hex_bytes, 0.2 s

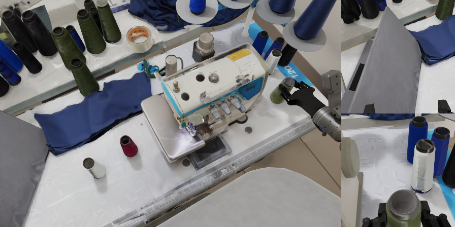R 373 763 439, -39 35 85, 91 1 42, 37. L -451 571 30, -6 61 79, 100 -2 9, 72. Camera 882, 0 91 41, 100 0 0

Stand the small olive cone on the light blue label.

859991979740806835B7A800800800800800800000
